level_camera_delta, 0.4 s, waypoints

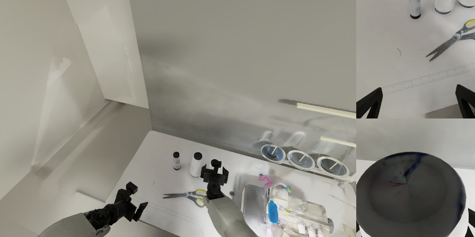R 177 869 488, 19 38 91, 98 0 -21, 89. L -197 803 301, 42 67 61, 82 1 -57, 88. Base. Camera 975, -2 71 71, 100 2 0

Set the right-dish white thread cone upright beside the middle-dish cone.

R490473469501500499501 L500500500500500500501 B500500500
